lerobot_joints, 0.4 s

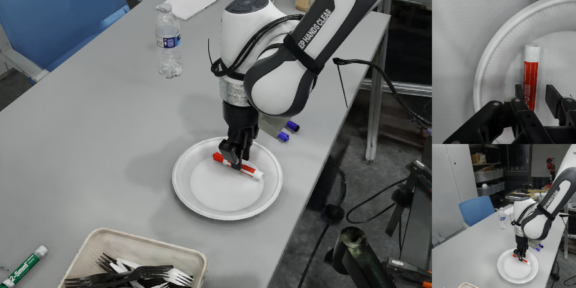R joints -8 28 6 -126 -4 153 7, 545 -4 37, -2 3 -100, 10 99 3, 32. Camera 309 618 732, 30 -65 -70, -91 -42 0
{"j1.pos": -7.9, "j2.pos": 28.3, "j3.pos": 6.4, "j4.pos": -126.2, "j5.pos": -3.7, "j6.pos": 153.2, "j7.pos": 7.1, "grip.pos": 36}

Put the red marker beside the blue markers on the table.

{"j1.pos": -5.6, "j2.pos": 31.4, "j3.pos": 4.1, "j4.pos": -124.7, "j5.pos": -5.9, "j6.pos": 156.0, "j7.pos": 10.3, "grip.pos": 36}
